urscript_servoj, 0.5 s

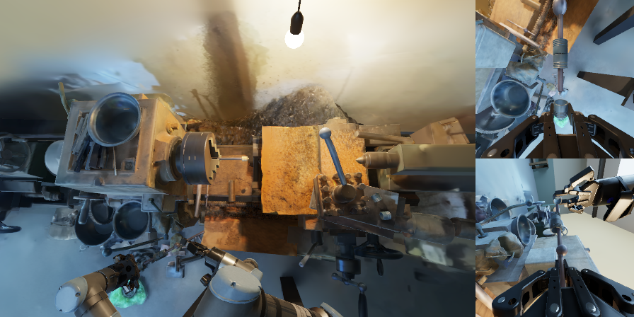R joints -34 -143 -131 91 95 -85, 418 173 123, 48 87 -4, 10 -1 100, 11. L joints -49 -72 -133 -65 91 107, 331 365 141, 0 2 -100, -92 -40 0, 29. Camera 506 -167 1050, 24 11 -97, -7 -99 -13
servoj([-0.5929, -2.4902, -2.2867, 1.5962, 1.6591, -1.4862]) # right
rq_move(222) # right
servoj([-0.8557, -1.2539, -2.3137, -1.1383, 1.5858, 1.8736]) # left
rq_move(171) # left

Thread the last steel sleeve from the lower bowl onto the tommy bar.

rq_move(255) # right
servoj([-0.9620, -1.2723, -2.3102, -1.1251, 1.5869, 1.7659]) # left
rq_move(255) # left
